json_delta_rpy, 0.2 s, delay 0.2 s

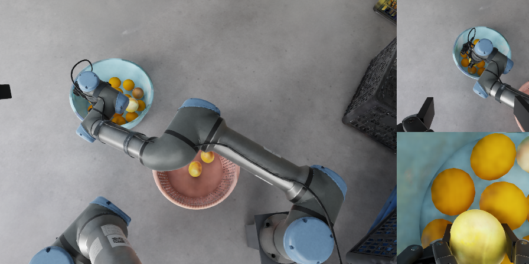R 641 325 93, 10 9 -99, 81 -59 3, 55. L 377 380 777, 48 0 -88, -1 -100 -1, 88. Camera 71 -5 1323, 31 -8 -95, -11 -99 5

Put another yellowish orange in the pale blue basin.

{"right": {"position": {"x": 0.3, "y": 0.5, "z": 2.0}, "rotation": {"roll": 0.3, "pitch": 0.1, "yaw": 0.0}, "grip": 1.00}}
